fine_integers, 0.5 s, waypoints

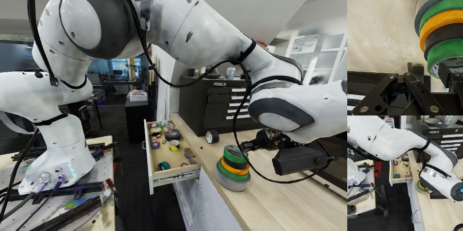R 648 -327 160, 30 54 -78, -93 34 -12, 40. Camera 177 -538 457, 44 82 -36, 89 -46 3
64814,-32698,15989,-14766,20292,3670,3961

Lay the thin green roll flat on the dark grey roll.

62902,-35483,23764,-14810,20273,3612,8317
